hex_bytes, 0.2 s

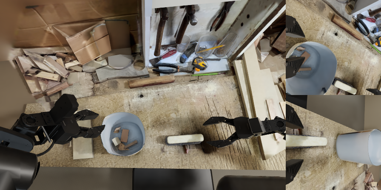R 270 737 105, -79 62 -6, -7 0 100, 68. L -171 604 128, 43 86 28, 56 -1 -83, 44. Camera 864, -1 93 36, 100 1 0

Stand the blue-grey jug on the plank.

8008008008008008005AC8067F87FB800800800963
